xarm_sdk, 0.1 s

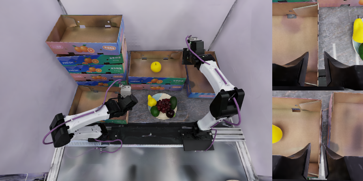R 443 -260 239, 77 -2 -64, -2 -100 0, 29. L 191 143 131, 73 -6 -68, -9 -100 -1, 36. Camera -180 47 955, 49 3 -87, -1 -100 -5
right.set_servo_cartesian([443.1, -260.4, 239.4, -179.7, -50.1, -1.6])
right.set_gripper_position(296)
left.set_servo_cartesian([190.6, 143.0, 131.4, -178.8, -47.2, -6.2])
left.set_gripper_position(366)

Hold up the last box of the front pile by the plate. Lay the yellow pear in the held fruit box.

right.set_servo_cartesian([399.0, -238.4, 242.9, -180.3, -46.1, 3.9])
right.set_gripper_position(301)
left.set_servo_cartesian([190.6, 143.0, 131.2, -178.8, -47.2, -6.2])
left.set_gripper_position(363)
